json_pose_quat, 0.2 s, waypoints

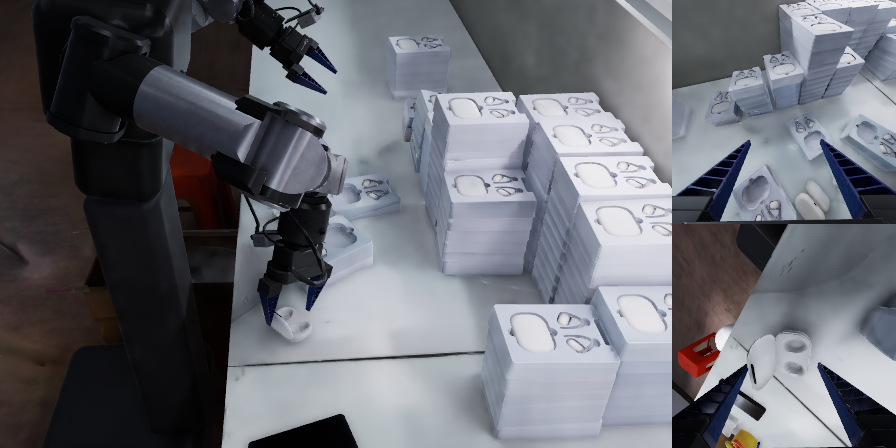R 234 -205 47, -25 -23 -94, 70 63 -34, 102. L 343 312 269, 79 -23 -57, -28 -96 -1, 103. Camera 266 -1056 935, 5 78 -62, 100 -7 0
{"right": {"position": [0.234, -0.205, 0.047], "rotation": [0.069, -0.402, -0.900, 0.157], "gripper": 0.102}, "left": {"position": [0.343, 0.312, 0.269], "rotation": [0.061, 0.876, -0.129, 0.462], "gripper": 0.103}}

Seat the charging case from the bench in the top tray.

{"right": {"position": [0.232, -0.206, 0.040], "rotation": [0.071, -0.404, -0.898, 0.156]}}
